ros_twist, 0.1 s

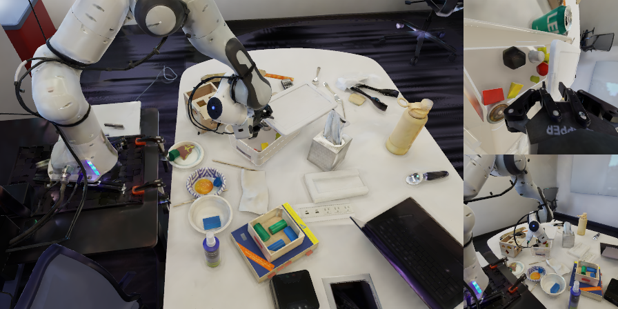R 634 164 134, 64 40 -65, 58 30 76, 37. Camera 353 -753 1087, 9 62 -78, 99 -14 0

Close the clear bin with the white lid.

twist: {linear: {x: 0.006, y: 0.005, z: -0.007}, angular: {x: 0.00, y: 0.00, z: 0.00}}
gripper: {position: 0.037}
